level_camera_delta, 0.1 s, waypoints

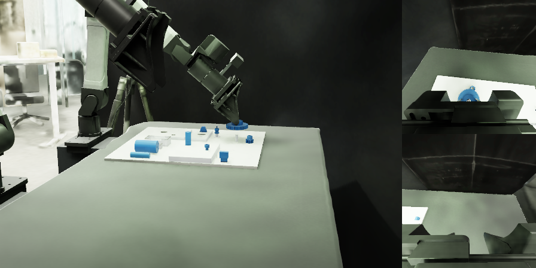R -80 96 809, 74 66 -12, -15 -1 -99, 73. L 97 263 1328, 75 66 -3, -6 3 -100, 30. Camera 333, 0 22 97, 100 0 0

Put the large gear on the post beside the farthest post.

R500501500500500500500 L501507502498499500470
